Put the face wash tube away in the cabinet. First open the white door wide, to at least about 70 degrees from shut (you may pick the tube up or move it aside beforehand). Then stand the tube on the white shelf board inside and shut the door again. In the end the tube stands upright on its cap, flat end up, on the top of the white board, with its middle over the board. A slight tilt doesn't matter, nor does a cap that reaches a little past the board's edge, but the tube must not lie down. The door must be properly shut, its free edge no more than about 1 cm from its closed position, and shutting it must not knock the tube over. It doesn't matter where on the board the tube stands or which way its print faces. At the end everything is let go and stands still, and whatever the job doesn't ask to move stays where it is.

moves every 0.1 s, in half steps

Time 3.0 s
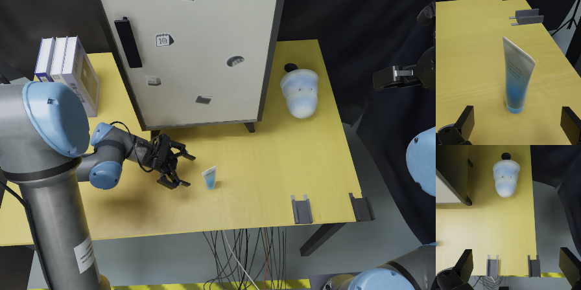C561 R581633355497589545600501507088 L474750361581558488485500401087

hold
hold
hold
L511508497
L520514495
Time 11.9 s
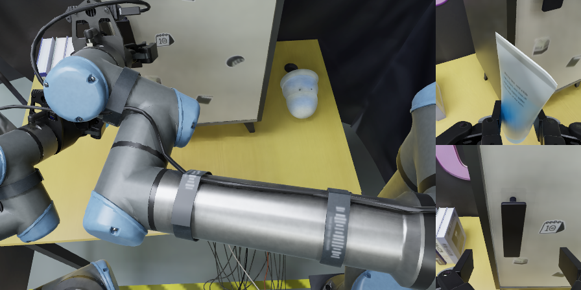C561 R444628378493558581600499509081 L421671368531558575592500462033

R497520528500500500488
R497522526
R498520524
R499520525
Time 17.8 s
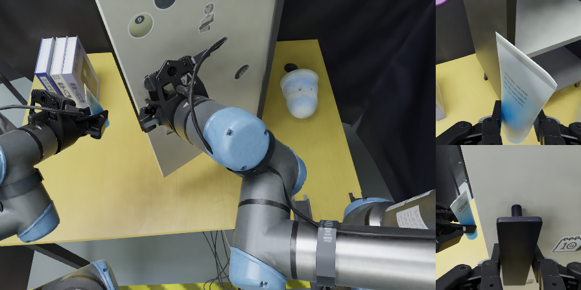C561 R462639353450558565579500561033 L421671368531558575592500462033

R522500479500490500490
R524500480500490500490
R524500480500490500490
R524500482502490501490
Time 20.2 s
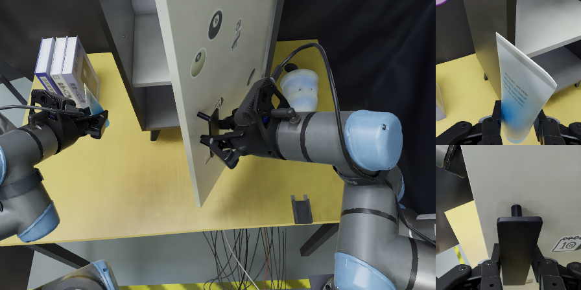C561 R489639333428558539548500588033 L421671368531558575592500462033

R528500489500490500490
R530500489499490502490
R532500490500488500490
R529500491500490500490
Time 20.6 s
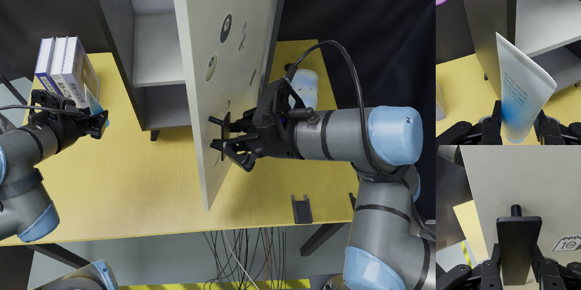C561 R494639331426558534542500591033 L421671368531558575592500462033

R527500491500490500490
R529500491500490500490
R532500490500490500490
R529500491500490500490
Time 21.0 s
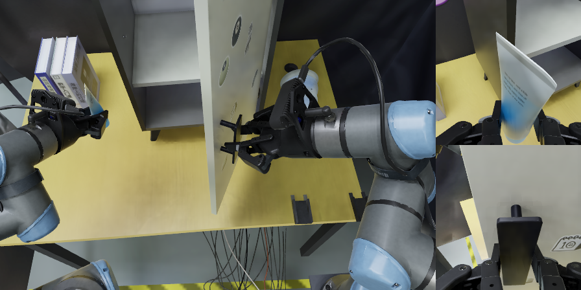C561 R500639329424558529536500593033 L421671368531558575592500462033

R529500491500490500490
R529500491499488502490
R531500492500488500490
R529500493500490500490
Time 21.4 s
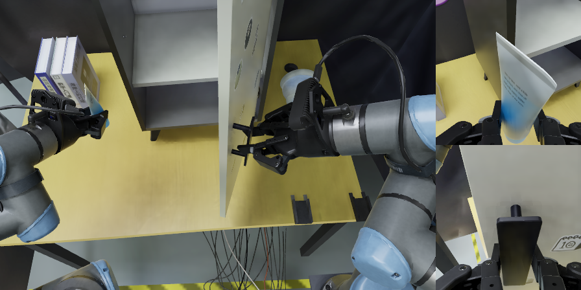C561 R505639327422558524529500596033 L421671368531558575592500462033

R524500494500490500490
R522500496500492500490
R522500496500492500490
R520500495500492500490
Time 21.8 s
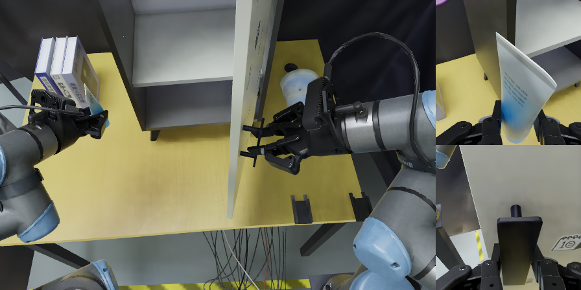C561 R509639327421558520524500597033 L421671368531558575592500462033

R518500496499492502490
R514500495499494502490
R509500496
R509500496500496500490
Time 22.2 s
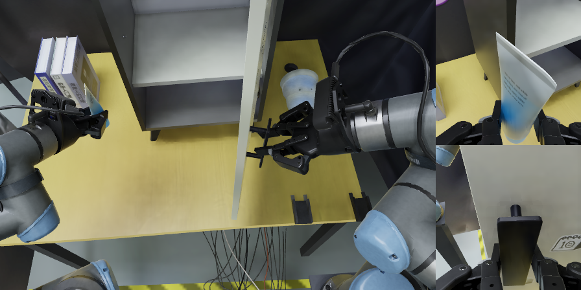C561 R512639326420557518522500598033 L421671368531558575592500462033

R509500496
R511500497498494499490
R509500496
R507500498498494499490
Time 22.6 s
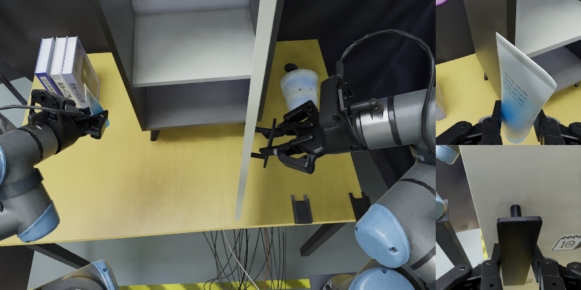C561 R514639326420558516519500598033 L421671368531558575592500462033

R505500497
R505500497
R505500497
R505500497500498500490
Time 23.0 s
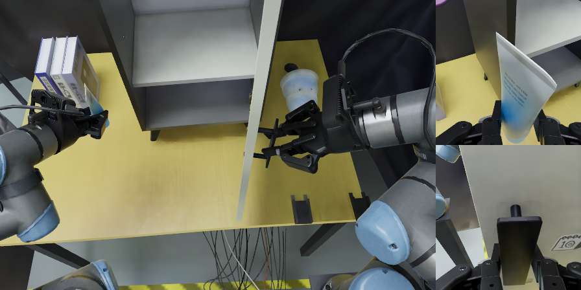C561 R515639326420558515518500598033 L421671368531558575592500462033

R505500497
R505500497500496500490
R505500497
R505500497
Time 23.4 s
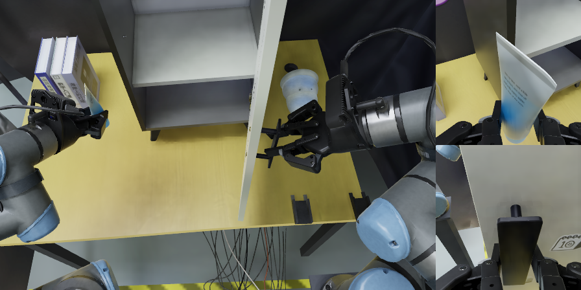C561 R516639326420558514516499599033 L421671368531558575592500462033

R505500497499496502490
R505500497
R504498499
R503500497
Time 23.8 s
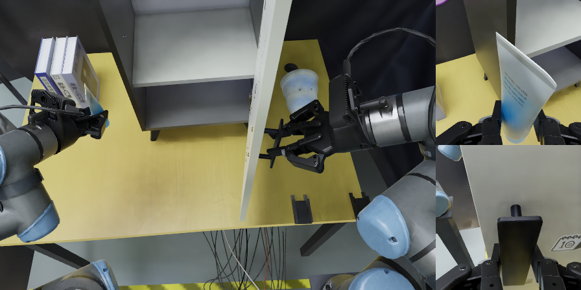C561 R517639326419557513515499599033 L421671368531558575592500462033

R503500497498498499490
hold
hold
hold
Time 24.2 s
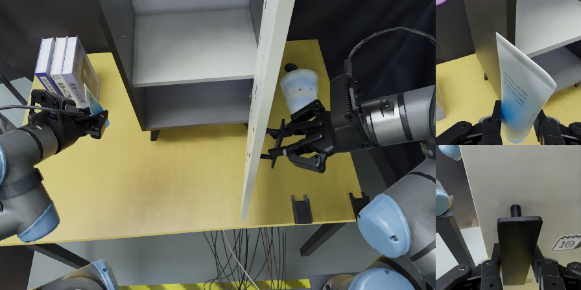C561 R518639326419558512515499599033 L421671368531558575592500462033

hold
L505498505
L518496517498498501490
L541492538493496502490
L569488558493492504490
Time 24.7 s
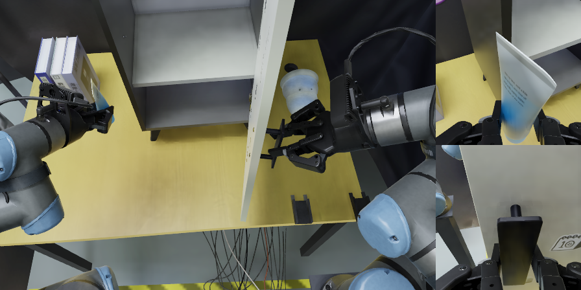C561 R518639326419558512515499599033 L426671372530560574593500463033

L597484570495490505490
L621482572499486504490
L639480567504486499490
L641482553507488496490
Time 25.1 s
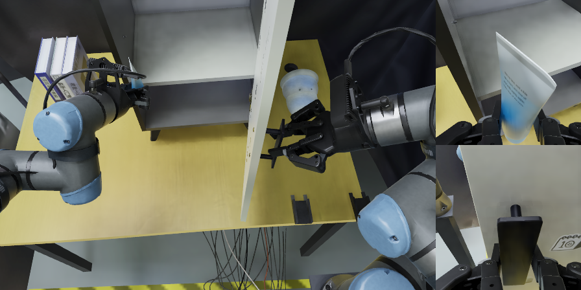C561 R518639326419558512515499599033 L448667384523560576596501471033

L625486536507490496490
L584492519505494497490
L539496509
L508498502
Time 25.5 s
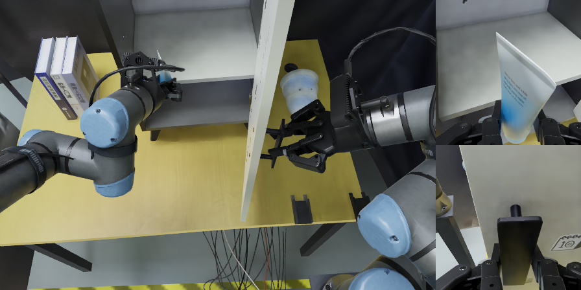C561 R518639326419558512515499599033 L462666388521558579596500474033

hold
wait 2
L504498522
L519504574
L536514634
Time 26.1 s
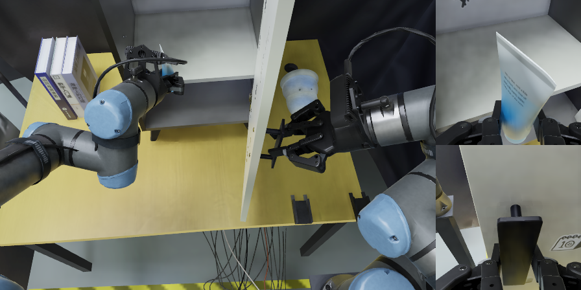C561 R518639326419558512515500599033 L464666395521557579597500474033

L545530670
L543540661
L531538614
L514522554
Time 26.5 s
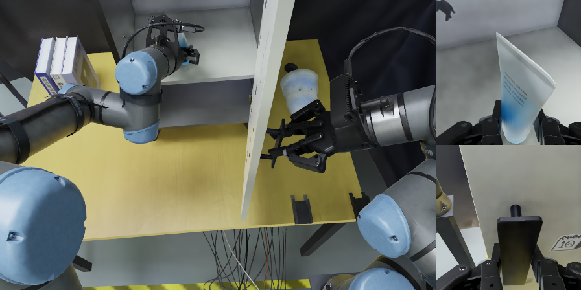C561 R518639326419558512515500599033 L470672421521557579597500474033

L503508513
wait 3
L500504500
L500506500
L500508500
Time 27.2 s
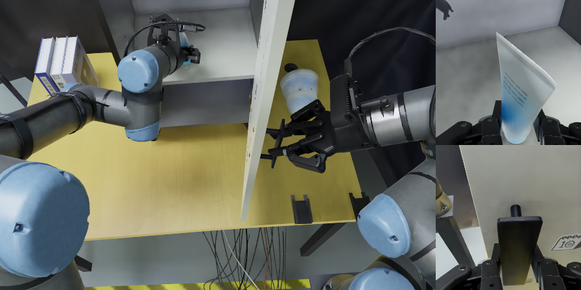C561 R518639326419558512515500599033 L471673422521558579597500474033

L500506500
L500506500
L500506500
L500506500
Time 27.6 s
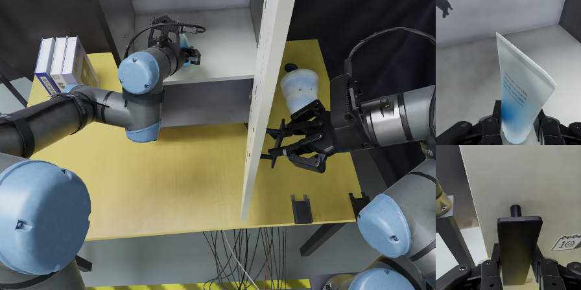C561 R518639326419558512515500599033 L471674422521558579597500474033

L500506500
L500506500
L500506500
L500506500
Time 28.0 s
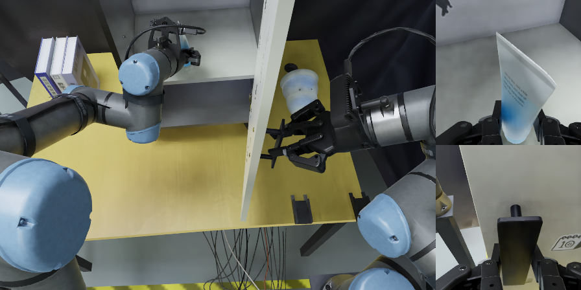C561 R518639326419558512515500599033 L471675422521558579597500474033

L501506498
hold
L500504500
L500504500
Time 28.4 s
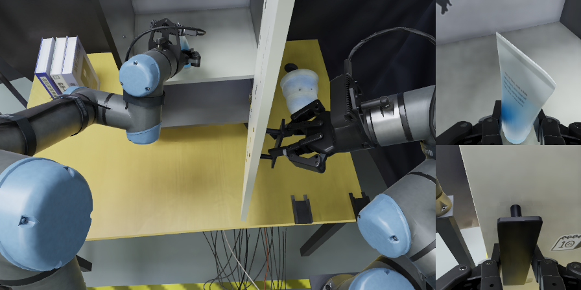C561 R518639326419558512515500599033 L471676422521558579597500474033

L500504500
hold
L500504500
L500506500
L500506500
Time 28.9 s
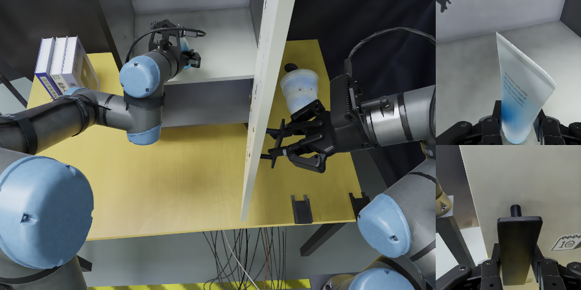C561 R518639326419558512515500599033 L471677422521558579597500474033

L500506500
L500506500
L500508500
L500500500
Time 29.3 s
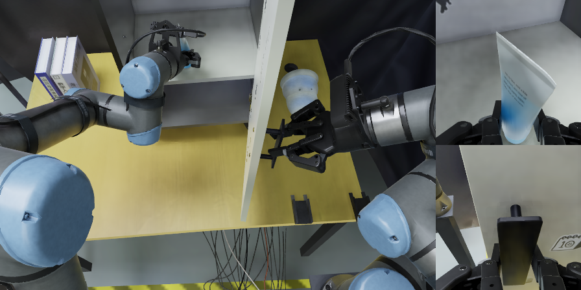C561 R518639326419558512515500599033 L471677422521557579597500474033

hold
L500498500
hold
L500498500500500500533
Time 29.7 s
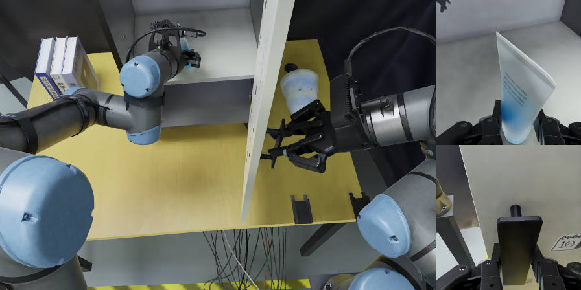C561 R518639326419558512515500599033 L471677422521558579597500474033

L500498500502500501533
L500498500502500501533
L500500500500500500525
L500502500500500500512
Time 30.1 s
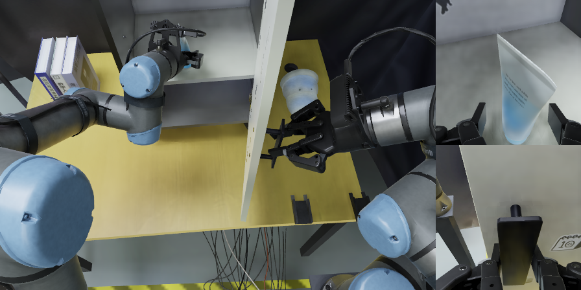C561 R518639326419558512515500599033 L471676422521557579597500474066

hold
hold
hold
hold
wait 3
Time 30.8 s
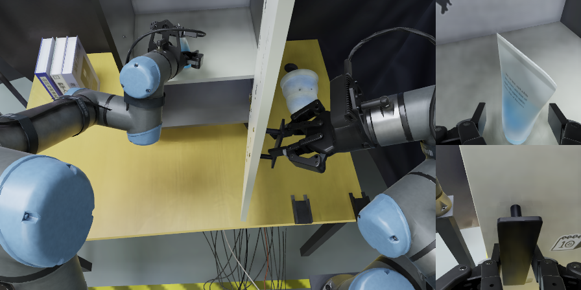C561 R518639326419558512515500599033 L471676422521557579597501474066

L495482474500500500522
L487464449500500500522
L479438418500500500521
L476426406500500500508
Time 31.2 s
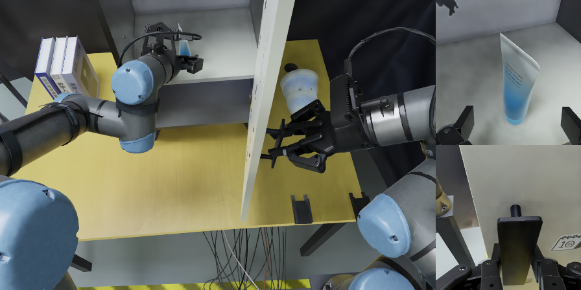C561 R518639326419558512515500599033 L468670412521557579597501474088

L473420395
L471420393
L481448433
L491476471
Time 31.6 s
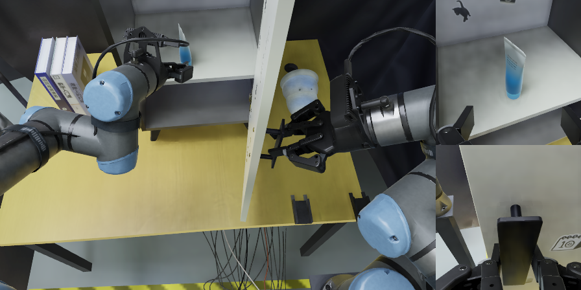C561 R518639326419558512515500599033 L464658396521557579597501474088

hold
hold
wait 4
L491496495
L464494480498502499500
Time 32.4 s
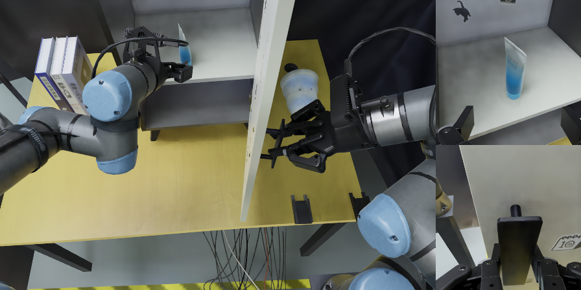C561 R518639326419558512515500599033 L463658396521557579597501474088

L430494452495504503500
L401498423493508504500
L391506398495510505500
L392516379496510501500
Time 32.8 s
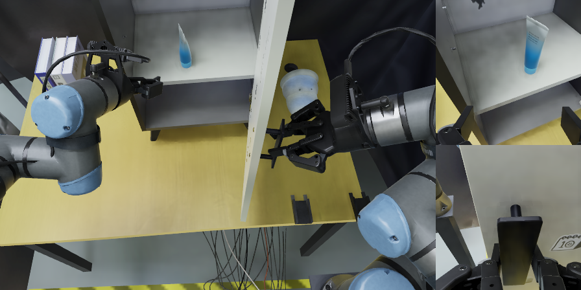C561 R518639326419558512515500599033 L446658381524560576595501469088

L405530369498510499500
L426540370499508498500
L446552378502508499500
L468556396503508497500
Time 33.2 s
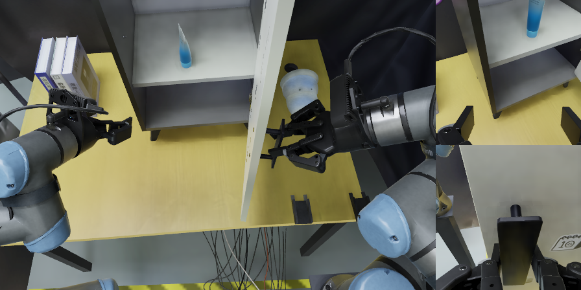C561 R518639326419558512515500599033 L433665358529560575593501464088

L481556416505506497500
L491546442505504497500
L497532466
L499516487
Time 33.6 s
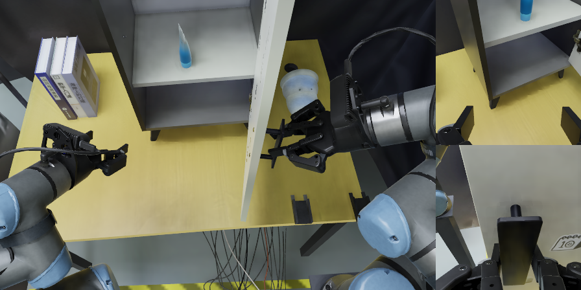C561 R518639326419558512515500599033 L431672348531557576592500462088

L501506496
hold
hold
hold
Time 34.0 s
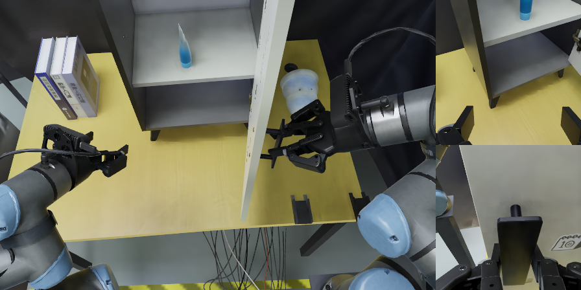C561 R518639326419558512515500599033 L431673348531557576592500462088

hold
R485500500500502500490
R475500501499506502490
R466500503499510502490
R470500502500512500490
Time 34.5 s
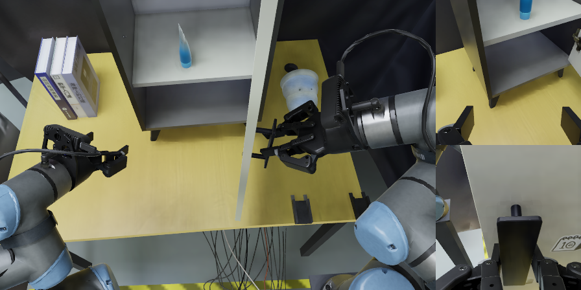C561 R514639326419557515519500598033 L431673348531558576592500462088

R470500504500512500490
R470500504500512500490
R467500506499510502490
R469500506500510500490
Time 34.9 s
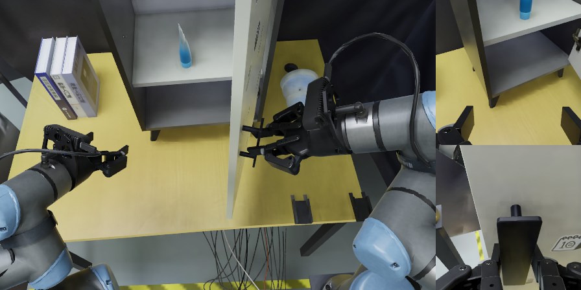C561 R508639327421557521526500597033 L431673348531558576592500462088

R469500506500510500490
R469500508500512500490
R469500508500512500490
R471500509500512500490
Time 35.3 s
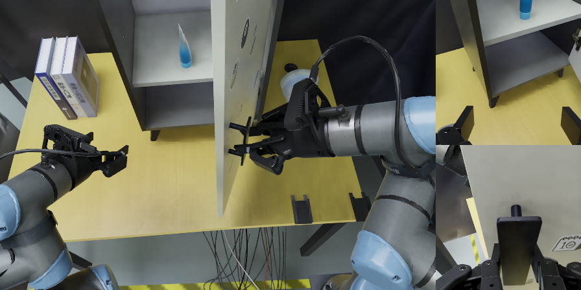C561 R502639328423557526532500595033 L431673348531558576592500462088

R470500511500512500490
R470500511500512500490
R468500512500512500490
R470500512500512500490
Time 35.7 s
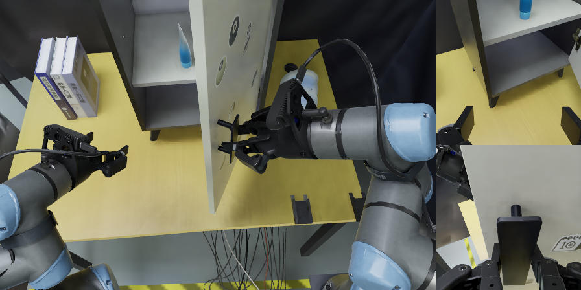C561 R497639329425558532539500592033 L431673348531558576592500462088

R470500512500512500490
R472500513500512500490
R469500514500512500490
R471500515500512500490
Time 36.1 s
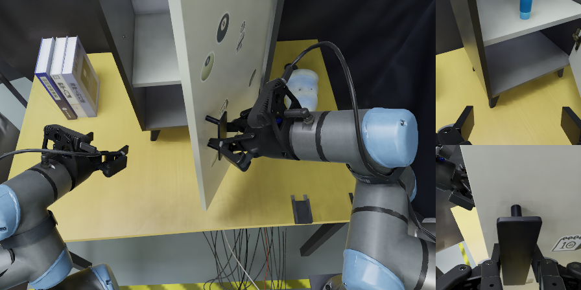C561 R491639331427558537545500589033 L431673348531558576592500462088

R471500515500512500490
R472500517500512500490
R471500517500512500490
R472500517500512500490
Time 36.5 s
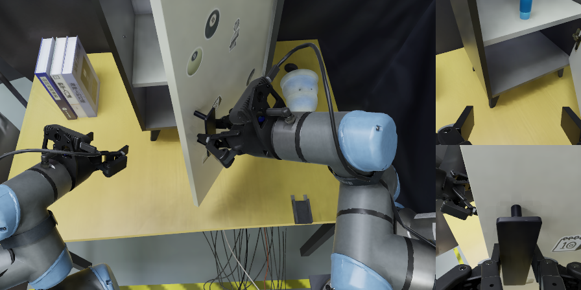C561 R486639334430558542551500586033 L431673348531558576592500462088

R474500518500512500490
R474500520500512500490
R472500519502514501490
R474500520502514501490
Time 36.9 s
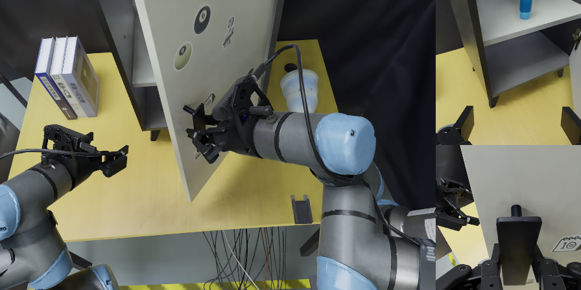C561 R481639336433557547557500582033 L431673348531558576592500462088

R474500520500512500490
R473500522500512500490
R473500522500512500490
R476500520500512500490
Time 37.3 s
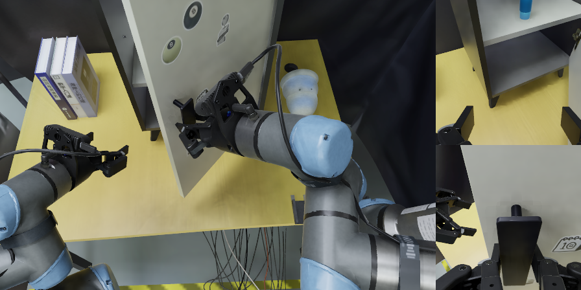C561 R476639340436557551563500578033 L431673348531558576592500462088

R477500523501512498490
R477500523501514498490
R477500525502514501490
R477500523500512500490
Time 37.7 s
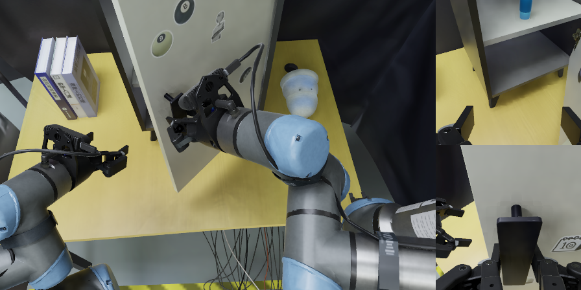C561 R472639343440558556568500573033 L431673348531558576592500462088

R477500525500512500490
R479500525501512498490
R479500525502514501490
R479500525502512501490
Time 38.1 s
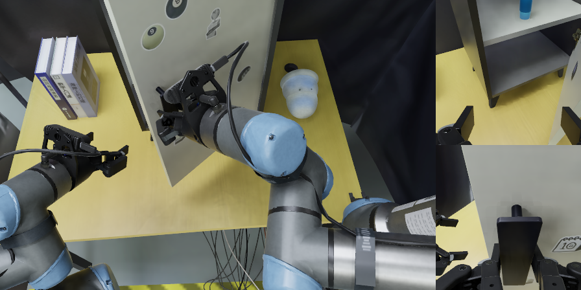C561 R467639347444557560573500568033 L431673348531558576592500462088

R479500525500512500490
R480500528500512500490
R480500528500514500490
R481500526500512500490
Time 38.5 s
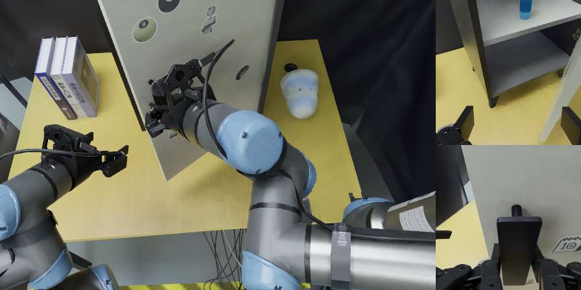C561 R463639351449558564578500563033 L431673348531558576592500462088

R482500526500512500490
R482500528500512500490
R481500530500514500490
R482500528500512500490
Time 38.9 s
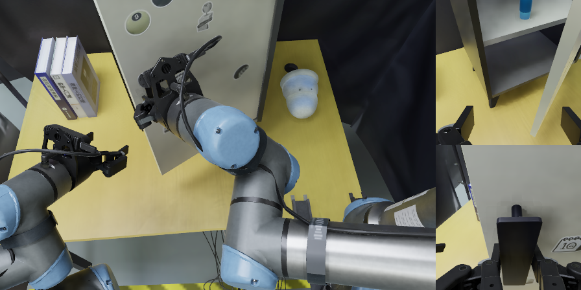C561 R459639355453558567582500557033 L431673348531558576592500462088

R484500529500512500490
R484500529502512501490
R483500531500514500490
R484500529500512500490
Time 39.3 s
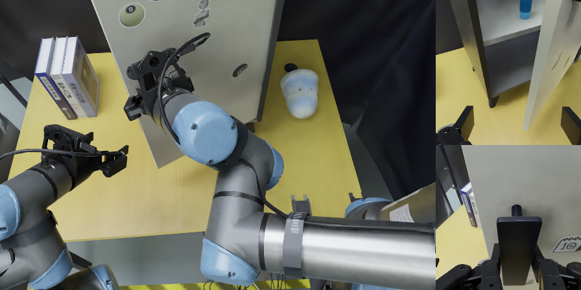C561 R456639360458558570586500551033 L431673348531558576592500462088

R483500531500512500490
R485500531502512501490
R485500531500514500490
R486500529500512500490
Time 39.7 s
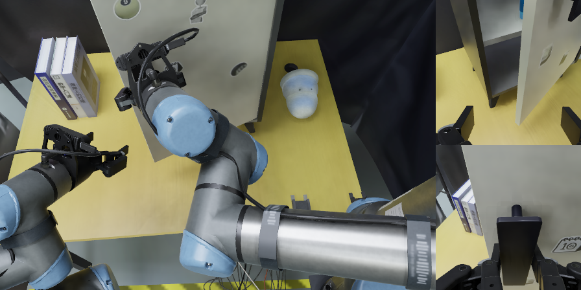C561 R453639365463558573589500545033 L431673348531558576592500462088

R485500531500512500490
R487500532502512501490
R487500532500512500490
R488500530500512500490
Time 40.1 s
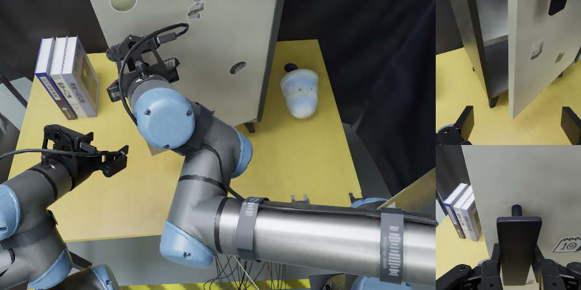C561 R450639370468557575592500539033 L431673348531558576592500462088

R487500532500512500490
R489500532500512500490
R489500534500512500490
R489500532500512500490
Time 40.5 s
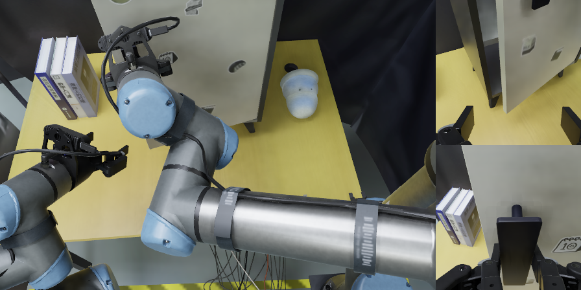C561 R448639375474558577595500532033 L431673348531558576592500462088

R489500532502512501490
R491500533500512500490
R491500533500512500490
R491500533500512500490
